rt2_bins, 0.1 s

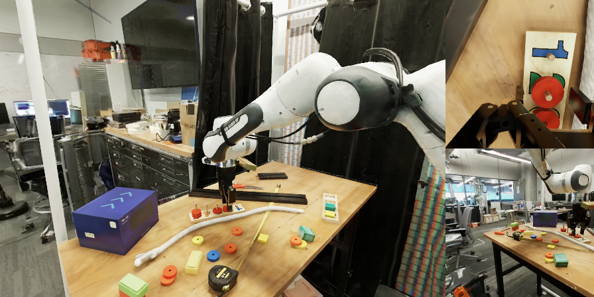R 694 -70 35, 0 -2 -100, -91 42 0, 51. Camera 125 469 470, 71 -66 -25, -68 -73 -3

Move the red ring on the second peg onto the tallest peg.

0 128 128 128 127 129 128 101
